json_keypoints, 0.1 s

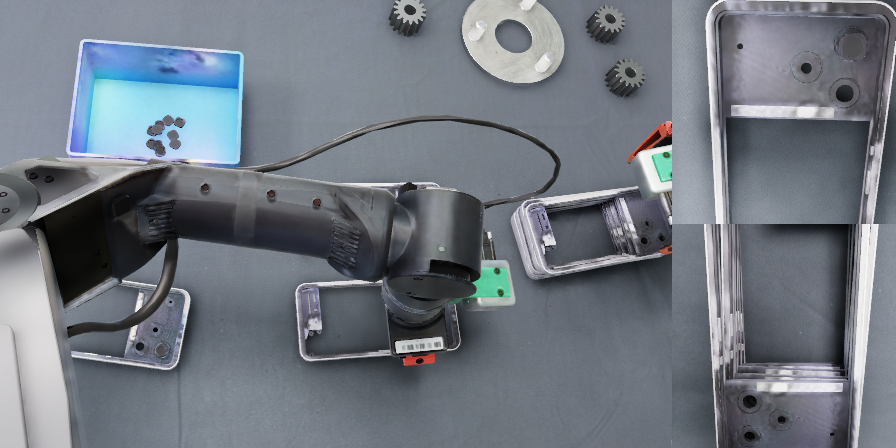R 373 -263 109, -2 19 -98, 100 9 0, 93. L 291 6 46, 1 -18 -98, -100 0 -1, 93. Camera 163 197 696, 31 -19 -93, -9 -98 17
{"right": {"points": [375.7, -285.9, 227.1, 316.9, -268.1, 109.5, 429.3, -257.9, 109.1]}, "left": {"points": [289.5, 27.9, 164.0, 234.5, 5.9, 45.3, 347.5, 6.1, 46.7]}}

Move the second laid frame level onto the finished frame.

{"right": {"points": [375.4, -288.3, 227.2, 316.2, -270.5, 109.6, 429.8, -260.9, 109.1]}, "left": {"points": [289.3, 29.5, 159.0, 233.7, 7.2, 40.4, 347.6, 7.5, 41.7]}}
